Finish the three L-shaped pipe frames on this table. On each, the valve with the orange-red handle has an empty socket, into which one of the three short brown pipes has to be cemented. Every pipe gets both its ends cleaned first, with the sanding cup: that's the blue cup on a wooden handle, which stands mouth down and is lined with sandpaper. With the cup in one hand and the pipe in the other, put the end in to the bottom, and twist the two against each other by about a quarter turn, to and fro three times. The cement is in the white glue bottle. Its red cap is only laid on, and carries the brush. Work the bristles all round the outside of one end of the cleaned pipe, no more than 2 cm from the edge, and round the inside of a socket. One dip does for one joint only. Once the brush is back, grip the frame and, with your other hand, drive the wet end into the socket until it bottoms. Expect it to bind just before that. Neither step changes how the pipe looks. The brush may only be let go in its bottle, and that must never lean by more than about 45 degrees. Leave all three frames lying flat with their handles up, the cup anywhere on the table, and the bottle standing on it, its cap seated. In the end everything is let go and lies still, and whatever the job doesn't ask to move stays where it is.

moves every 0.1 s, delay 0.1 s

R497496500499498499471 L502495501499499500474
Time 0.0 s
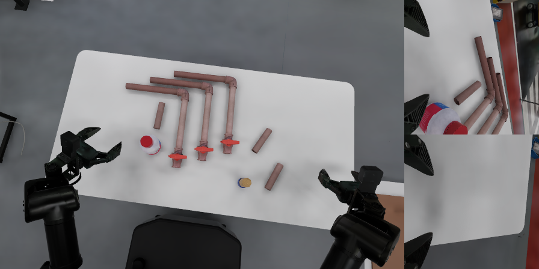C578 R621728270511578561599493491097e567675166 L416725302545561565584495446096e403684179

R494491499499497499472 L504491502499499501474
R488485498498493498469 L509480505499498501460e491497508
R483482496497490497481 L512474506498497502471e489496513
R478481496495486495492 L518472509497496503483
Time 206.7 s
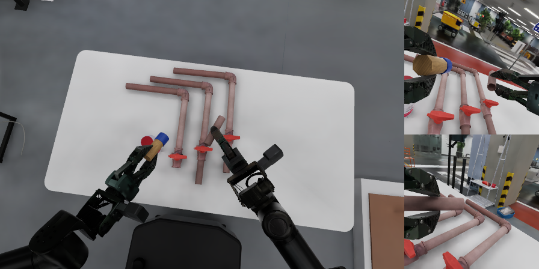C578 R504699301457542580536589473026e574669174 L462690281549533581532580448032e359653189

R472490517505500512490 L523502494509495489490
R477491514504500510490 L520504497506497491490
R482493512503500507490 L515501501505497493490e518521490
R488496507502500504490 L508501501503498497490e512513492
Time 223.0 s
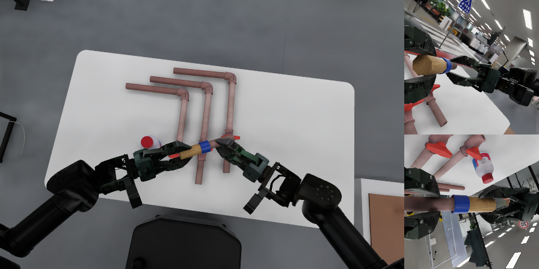C578 R508692287419514558508406534025e592641186 L490688279593519531506575434032e370661200

R497499498 L501498499460491486490
R497499498 L501499498451489483490
R497499498 L501498498449490483490
R497499498 L501498499449490483490e510513490
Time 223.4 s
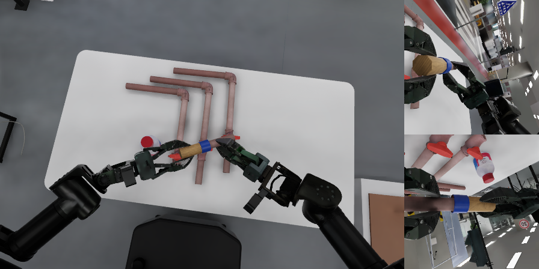C578 R508692288420514558508406534025e592641186 L491688279593519531527519406032e371664197

R497499498 L501498499449489483490e514516490
R497499498 L501497499449488482490
R497499498 L500498501457491486490
R497499498 L499499501466493488490
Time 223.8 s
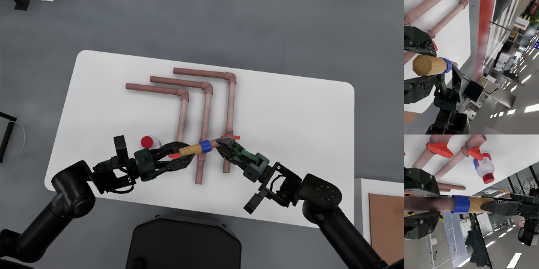C578 R508692288420514558508406534025e592640186 L491688279593520531537445425032e375668194

R497499499 L500499501496499498490
R497499499 L500500501522504507490
R498499499 L501499499540508514490
R498500498 L501499498549510516490e493497495
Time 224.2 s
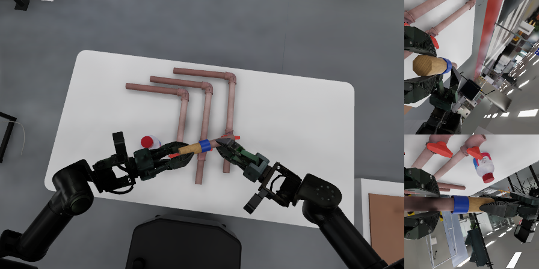C578 R508692288420513558508406533025e592641186 L491688280593519531537457417032e376669194

R498500498 L501501498552511517490e496498496
R498501498 L501502498551511517490
R498501498 L501502498551511518490
R498500499 L501502498551511518490
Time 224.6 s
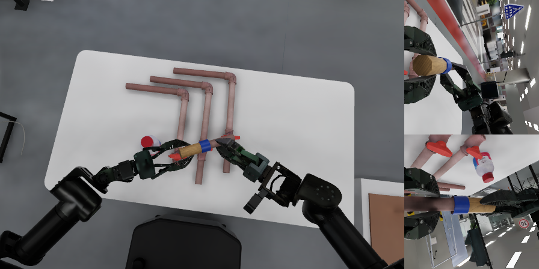C578 R508691288420513558508406533025e592641186 L490687279593519531523536410032e374667194

L501502499542509514490
L501502499534508512490e502499506
L501501500505501502490e504504498
L501500501478495492490
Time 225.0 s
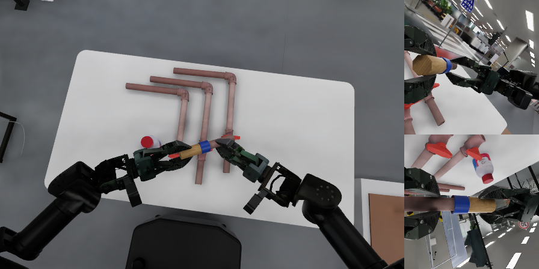C578 R508692287419514558508406534025e592641186 L490688279593520531507573432032e373666196

L501500499460491486490
R498499499 L502498499451490484490
R498499499 L502498499448489483490
R498499498 L501498499449489483490
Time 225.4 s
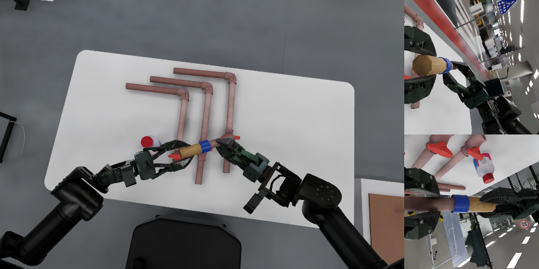C578 R508692288420514558508406534025e592641186 L491688279593520531527520406032e376669193

R498499498 L501498500449489482490e521516492
R498499498 L500498500449489483490e528519494
R497498499 L500498501457490486490
R497498499 L499498501466492488490
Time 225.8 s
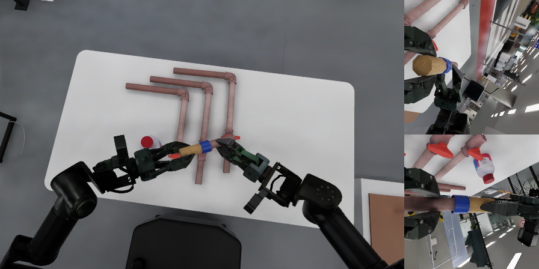C578 R508692287420514558508406534026e592640186 L491688279593520531536439429032e383675190

R497498499 L499499502496499498490
R498498499 L500499502522504507490
R498499499 L501499499540508514490
R498500499 L501501498549510517490
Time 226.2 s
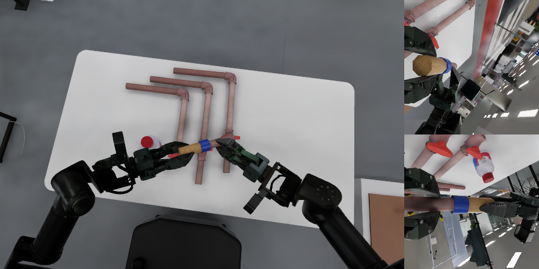C578 R508691288420513558509406533026e592640186 L491687280593519531537449422032e384675190

R498501498 L501502497552511518490
R498501498 L502502497552512518490e492495499
R498501498 L501503498551512517490e496497503
R499501498 L501503498551511517490
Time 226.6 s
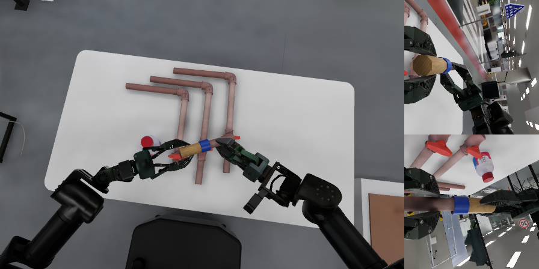C578 R508691288420513558509406533026e592640186 L490687280593519531526527407032e378672190

R499501498 L501503499543509515490
L501502500534507512490
L501501500518504506490
L501501500504501502490
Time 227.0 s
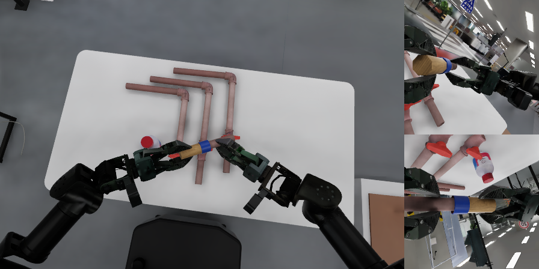C578 R508692287419514558508406534026e592640186 L491687279593519531506576435032e377670193

hold
hold
hold
hold
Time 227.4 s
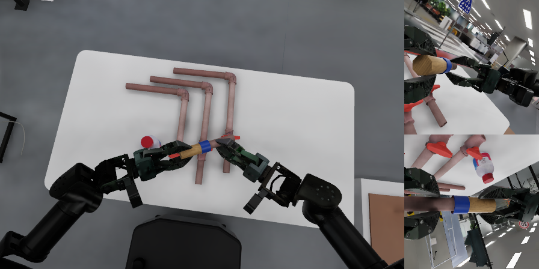C578 R508692287420514558508406534026e592640186 L491688279593519531505577436032e377670193

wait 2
L501501500487498495490
L501501500473495491490
L501500500460491487490
R498500499 L501498499451489484490
R498500499 L501498498448489482490
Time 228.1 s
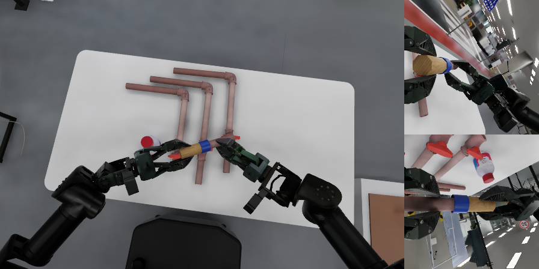C578 R508692288420514558508406534026e592640186 L491688279593520531521539410032e379672190

R498499499 L501498499449489483490
R498499499 L501498500449489483490e528517494
R498499499 L500497501449489483490e538520496
R498498499 L500497501457490485490
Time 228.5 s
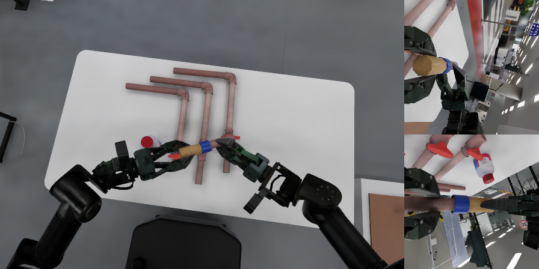C578 R508692288420514558508406534026e592640186 L491688279593520530536461415032e386677188

R498498499 L500497502466492488490
R498498500 L500498502496498498490
R498498500 L500498503522504507490
R498499499 L501500499541509514490
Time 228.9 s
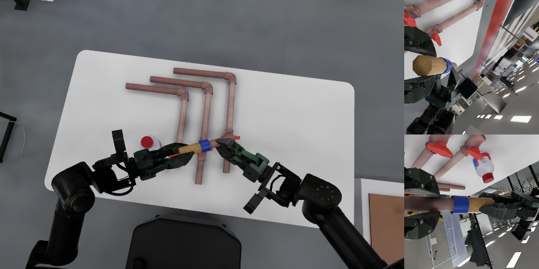C578 R508692288420513558508406533026e592641186 L491688279593519531536437432032e394680187

L501501498550511517490
R498501498 L502502497552511518490
R499502498 L502503497551511518490
R499502498 L502503497551511518490
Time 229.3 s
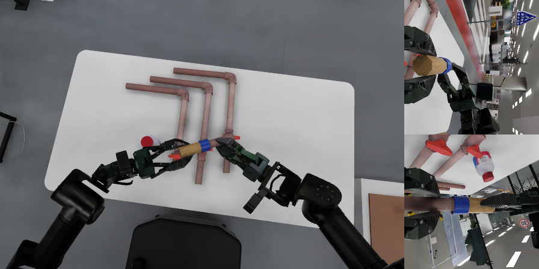C578 R508691288420513558509406533026e592640186 L490687280593519531531506405032e383676187

R499502498 L502503497551512518490
R499501498 L502503498543510514490e498496510
L502502499534508511490e500498509
L502501500518504506490
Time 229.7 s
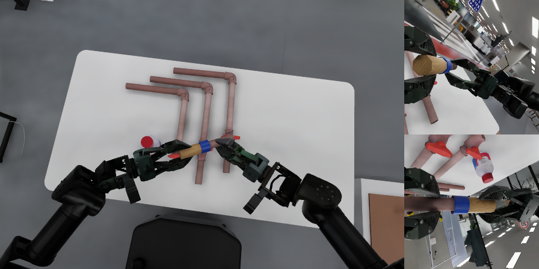C578 R508692287419514558508406534026e592641186 L490688279593519531509570429032e380673190

L501500500505501502490
hold
hold
L494499497
L486497495
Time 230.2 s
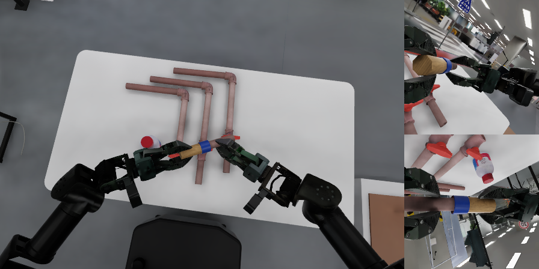C578 R508692287419514557508406534026e592640186 L490688279593519530505577437032e379672191

L477496492
R506502504 L472494491
R508503505 L478495496499500502490
R507502504 L487497501498500504490
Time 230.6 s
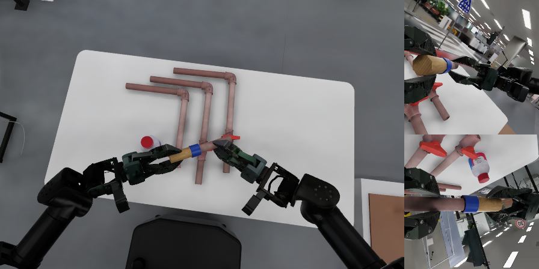C578 R506691286418513556508406534026e592641187 L482686276593520530504577436032e373669188

R501502503499502501490 L488495504498500509490
R497501503497502503490 L483494506497500512490
R489501502495503507490 L479489508496500515490
R484502503493505510490 L476489509495500517490
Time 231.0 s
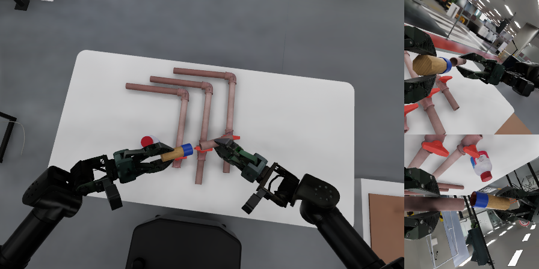C578 R506691288420512559512408536026e592642187 L475687277589535529493572431032e368664189

R478503503491506513490 L475486510496500518490
R475503504490506514490 L475488511496500518490
R474503504490507515490 L476487510496501518490
R474502504490507515490 L476488510495501518490
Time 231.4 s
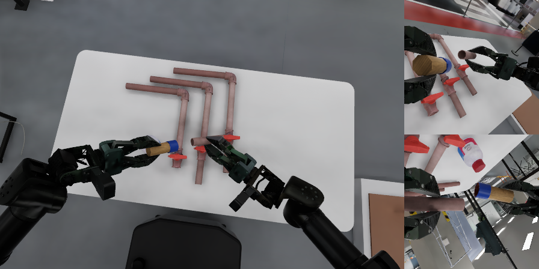C578 R499692290424506565532417545026e588647187 L464684281576560524475562425032e363655196

R474503503490507515490 L477488510495501518490
R474502504490507515490 L476489511495500519490
R474502504490507515490 L476492512496500518490
R474501504490507516490e481522498 L475494512496500516490
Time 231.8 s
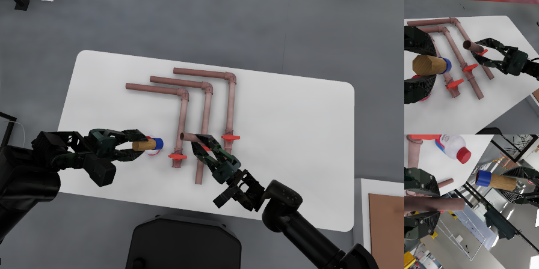C578 R489694292431500573554433551026e583654188 L454682283557580517460545420032e364649207

R474502504490507516490e480523498 L475502511496500514490
R474503504490507516490 L475507512497500513490
R477501504491506513490 L475515511497500511490
R480501503492505511490 L475518511497500510490
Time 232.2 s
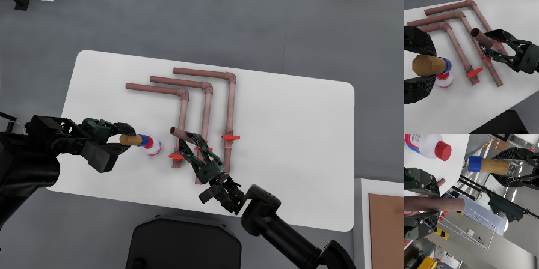C578 R480695294440497580572454553026e575661188 L443684287540591512452531418032e366645214

R486500503495504508490 L473522510497500509490
R489500501496502506490 L474521510497500509490
R496500501498501503490 L473522509497500510490
L474521510497500509490e501491507
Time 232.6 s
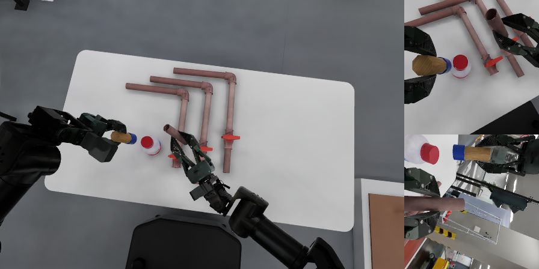C578 R475695295444497583578466552026e571665189 L432693291527596507448521417032e367644216

L473522510497500509490e501490508
L471521511498499510490
L475523509498499509490
L480525507497500508490
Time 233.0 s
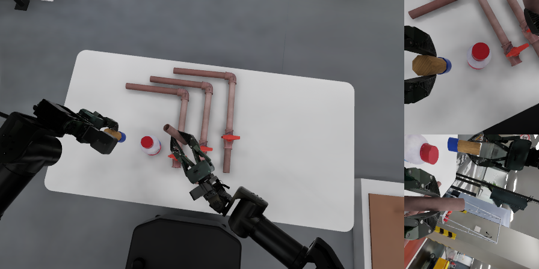C578 R475695295444497583579466552026e571665189 L422703295514599503446510416032e368642219

L485528505497500507490
L490529504498500505490
L496518503e502497504
L498516501500500502490e502497504
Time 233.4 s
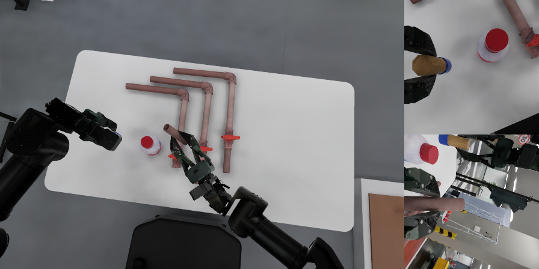C578 R475695295444497583579466552026e571665189 L416714296505600500445503416032e371644221

L498516502
L499519500499500502490
L500514500
L500511500
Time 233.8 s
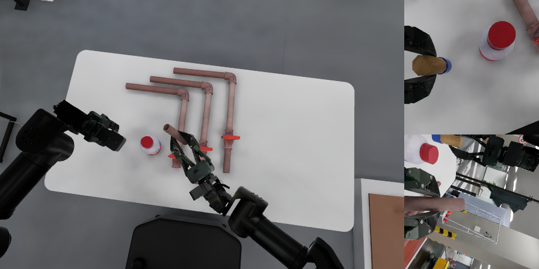C578 R475695295444497583579466552026e571665189 L416720296503600499445501416032e373644222

L499510501
L500510500
L500509500
L500508500500500501490
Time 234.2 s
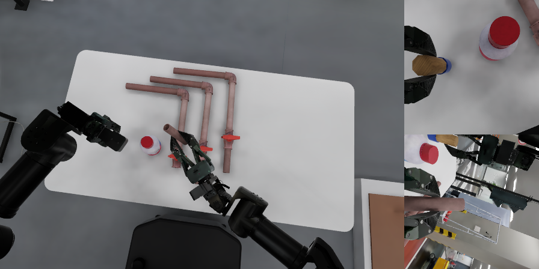C578 R475695295444497583579466552026e571665189 L416724297503600499445501416032e374645222

L500506500
L501506500
L500507500
L500505500e499497501
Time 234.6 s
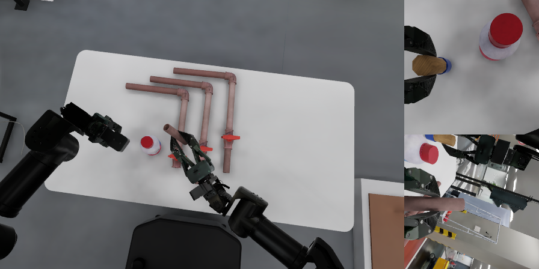C578 R475695295444497583579466552026e571665189 L416726297502600499445500416032e375646223

L500502500e499496502
hold
hold
hold
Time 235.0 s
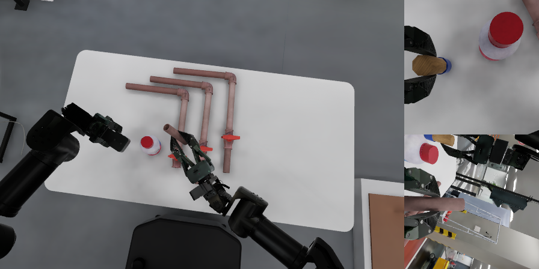C578 R475695295444497583579466552026e571665189 L416726297502600499445500416032e375645223

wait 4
L499501499500500500527
L499501499500500500527
L499501499500500500525
L500500500500500500512
hold
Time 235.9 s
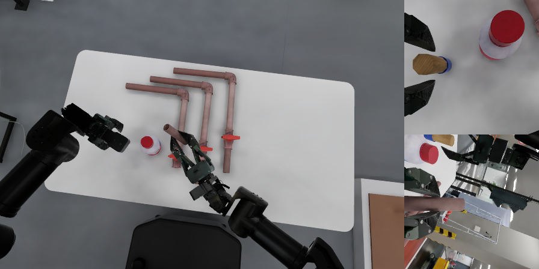C578 R475695295444497583579466552026e571665189 L416727297502600499445500416056e374645223

hold
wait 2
L502494500500499499500
L503487499501498498500
L504478498502495495500
